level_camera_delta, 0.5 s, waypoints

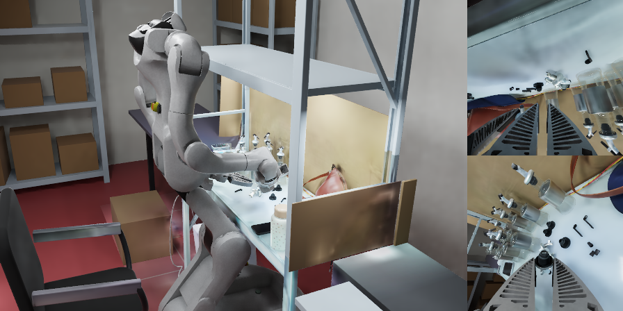R 129 797 1816, 2 53 85, 40 77 -49, 32. L 68 810 1868, 90 40 18, -13 -14 98, 16. Camera 893, 0 34 94, 100 0 0

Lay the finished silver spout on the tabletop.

R507515456477443449468 L494507502500499502501
